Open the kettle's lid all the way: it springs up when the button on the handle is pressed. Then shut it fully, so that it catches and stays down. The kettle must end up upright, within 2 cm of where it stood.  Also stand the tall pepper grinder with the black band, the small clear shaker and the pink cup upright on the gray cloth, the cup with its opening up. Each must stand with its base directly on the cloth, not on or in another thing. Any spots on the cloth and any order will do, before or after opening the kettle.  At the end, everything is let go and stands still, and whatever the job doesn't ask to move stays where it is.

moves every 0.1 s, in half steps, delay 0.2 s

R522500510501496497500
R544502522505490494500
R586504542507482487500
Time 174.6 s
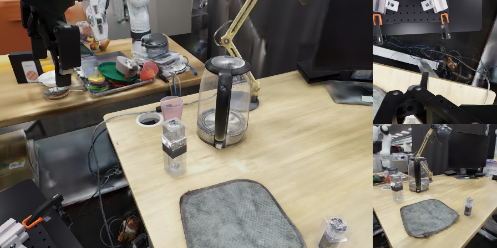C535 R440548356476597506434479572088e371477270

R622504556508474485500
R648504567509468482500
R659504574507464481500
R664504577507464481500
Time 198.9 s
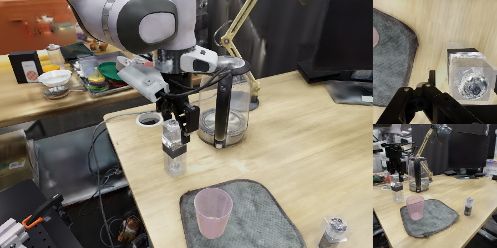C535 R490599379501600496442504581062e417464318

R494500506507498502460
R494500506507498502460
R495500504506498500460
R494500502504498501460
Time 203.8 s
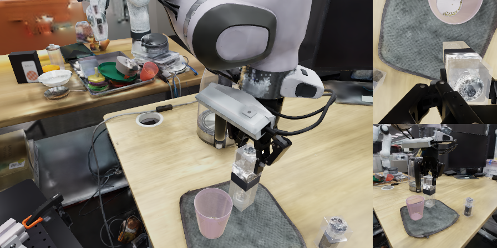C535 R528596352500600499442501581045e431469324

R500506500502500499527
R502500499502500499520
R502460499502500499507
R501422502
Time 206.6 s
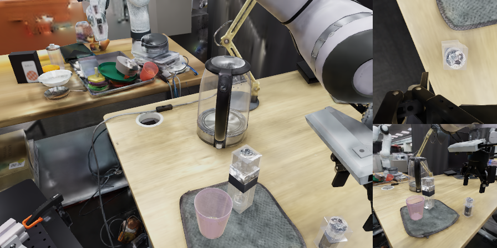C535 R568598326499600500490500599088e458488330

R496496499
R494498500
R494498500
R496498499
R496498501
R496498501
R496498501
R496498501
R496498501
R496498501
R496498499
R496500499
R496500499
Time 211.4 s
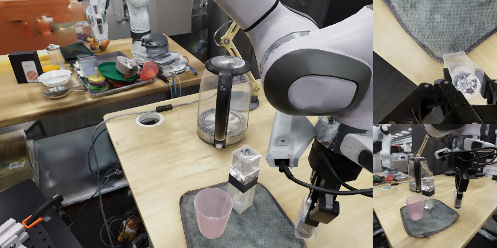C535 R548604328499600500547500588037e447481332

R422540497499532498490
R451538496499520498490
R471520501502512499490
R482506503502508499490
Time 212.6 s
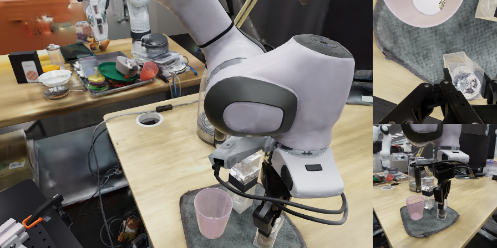C535 R535613328500600499566501575037e441477332

R492494502
R495494504
R499496503
hold
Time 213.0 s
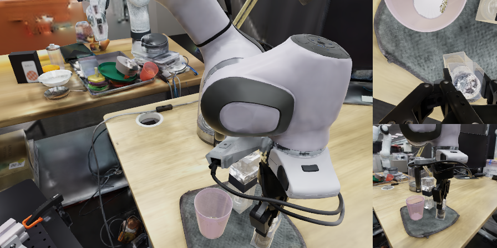C535 R534612328499600500566500575037e441476331

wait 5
R503500497
R503500497
R503500497
R503500497
R503500497
R503500497
R503510497
R503520497
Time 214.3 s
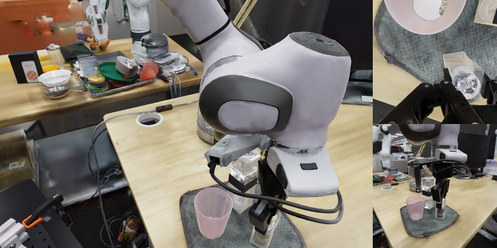C535 R534612328499600500566500575037e440476331

R503520497497500499527
R501520497498500501527
R501512497500500500527
R501502497500502500520
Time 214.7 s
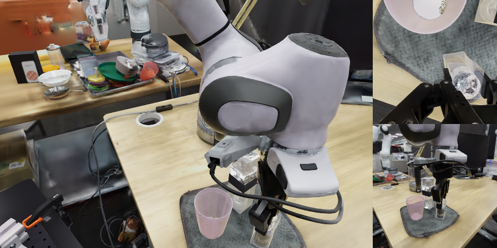C535 R534613328500600500566500576044e441476331

R502468499500502500506
R500438500
R499392503503502501524
R494360506505502503524
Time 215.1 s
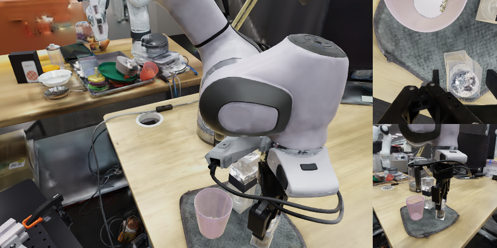C535 R535610327501600497565502576064e438474329

R488358510507502502524
R486370509508502504510
R481416508508502504500
R485456507505500503500
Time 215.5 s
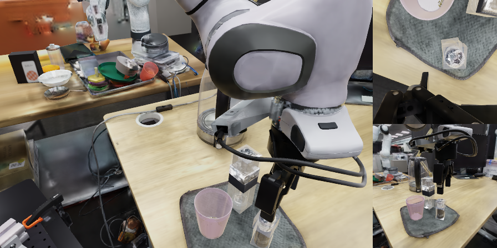C535 R536592327501600498566501575088e432470323

R489486504
R489502504
R489506504
R489504504
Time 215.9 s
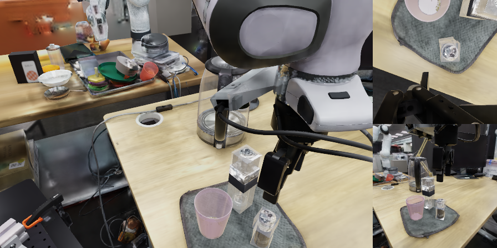C535 R536586328502600500565499576088e428467318

R492502500
R496500499
hold
hold
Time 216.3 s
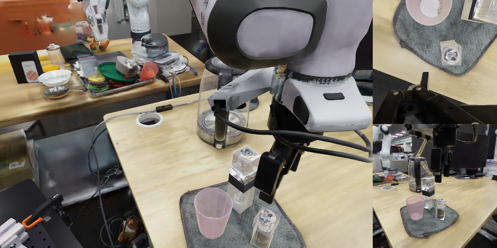C535 R534587328501600500566500576088e428467318

hold
hold
hold
hold
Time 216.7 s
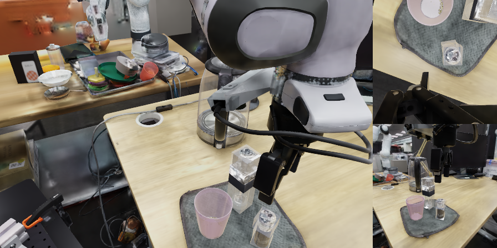C535 R534587328500600500566500575088e428467318

hold
hold
hold
hold
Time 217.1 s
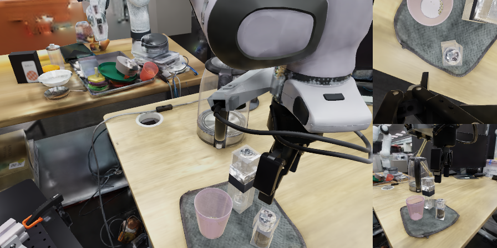C535 R534587328500600500566500575088e428467318

hold
hold
hold
hold
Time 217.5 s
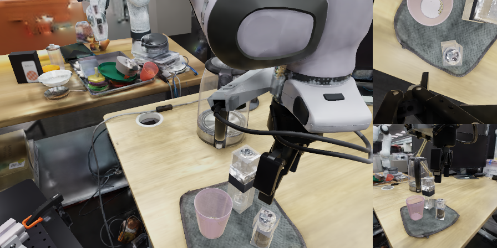C535 R534587328500600500566500575088e428467318

done
